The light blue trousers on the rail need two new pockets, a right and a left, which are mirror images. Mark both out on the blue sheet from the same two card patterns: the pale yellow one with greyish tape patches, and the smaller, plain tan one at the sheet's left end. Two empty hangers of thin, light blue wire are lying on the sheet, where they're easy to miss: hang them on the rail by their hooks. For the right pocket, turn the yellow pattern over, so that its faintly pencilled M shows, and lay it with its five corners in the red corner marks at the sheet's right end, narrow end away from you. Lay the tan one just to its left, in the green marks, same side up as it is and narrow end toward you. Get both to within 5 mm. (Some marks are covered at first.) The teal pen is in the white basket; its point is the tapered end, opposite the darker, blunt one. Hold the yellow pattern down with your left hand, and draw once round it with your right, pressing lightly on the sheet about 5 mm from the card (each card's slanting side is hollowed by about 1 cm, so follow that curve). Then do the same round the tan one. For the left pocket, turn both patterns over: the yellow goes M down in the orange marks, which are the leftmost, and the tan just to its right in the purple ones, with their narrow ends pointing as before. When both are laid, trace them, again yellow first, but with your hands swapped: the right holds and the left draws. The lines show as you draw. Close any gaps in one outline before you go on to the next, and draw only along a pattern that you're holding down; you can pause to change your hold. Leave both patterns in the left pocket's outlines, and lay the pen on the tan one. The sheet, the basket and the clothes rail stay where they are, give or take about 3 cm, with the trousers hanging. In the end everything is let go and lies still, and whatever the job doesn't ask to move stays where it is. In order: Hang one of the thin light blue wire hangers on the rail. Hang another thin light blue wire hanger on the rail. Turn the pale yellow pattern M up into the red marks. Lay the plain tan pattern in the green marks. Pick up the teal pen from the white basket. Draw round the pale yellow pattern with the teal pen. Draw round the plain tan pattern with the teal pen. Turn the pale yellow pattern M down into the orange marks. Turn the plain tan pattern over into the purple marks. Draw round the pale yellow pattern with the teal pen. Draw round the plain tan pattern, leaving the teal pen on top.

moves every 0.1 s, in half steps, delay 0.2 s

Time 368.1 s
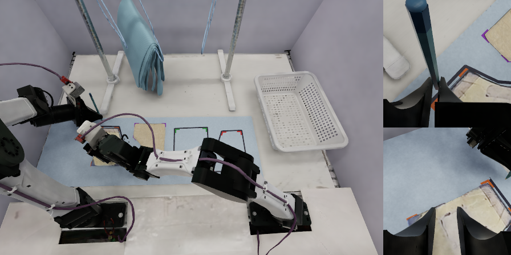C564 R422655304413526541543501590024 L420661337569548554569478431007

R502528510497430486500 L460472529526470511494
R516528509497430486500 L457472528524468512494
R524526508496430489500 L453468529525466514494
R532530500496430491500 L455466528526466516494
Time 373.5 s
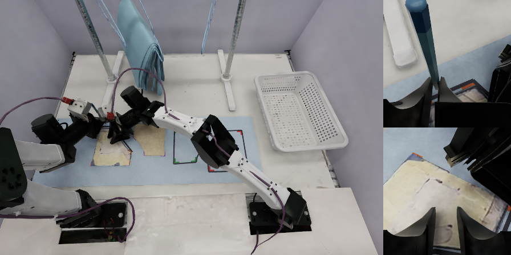C564 R427669313417526450448499585024 L421664335537534587592500461007

R503522497
R503522497
R503522497
R503522497
R503520497
R502514499
R500510500
R500508500
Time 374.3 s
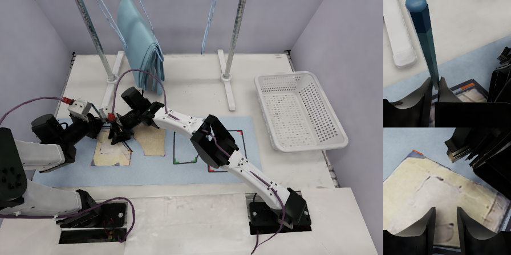C564 R427670313418526450448500585024 L421664335537534587592500461007

R500504500
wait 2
R500506500499500498500
R500508500
R500508500
R500508500
R500508500
R503508501
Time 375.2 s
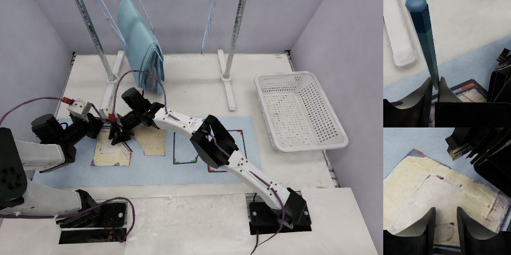C564 R427671313418526449448500585024 L421664335537534587592500461007

R503508501
R503508501
R502508499
R502508499
R502508499
R502508499
R502506499
R502506499
R503506501
R503506501
R502506499
R502506499
R502506499
